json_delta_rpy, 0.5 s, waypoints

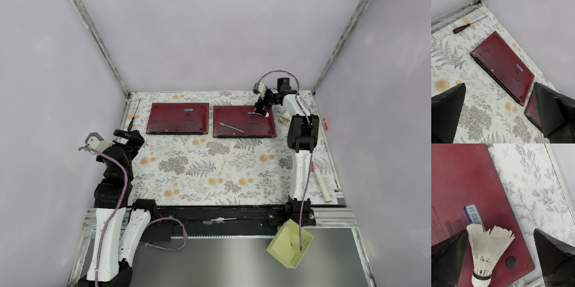R 594 -212 72, 43 68 -59, 90 -36 24, 82. L 220 344 314, 90 38 -22, 43 -66 61, 87. Camera -185 6 982, 50 2 -86, 0 -100 -2

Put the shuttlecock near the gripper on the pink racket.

{"right": {"position": {"x": -4.4, "y": 2.4, "z": -22.8}, "rotation": {"roll": -0.2, "pitch": 2.5, "yaw": -0.5}, "grip": 0.66}, "left": {"position": {"x": 0.0, "y": 0.0, "z": 0.2}}}
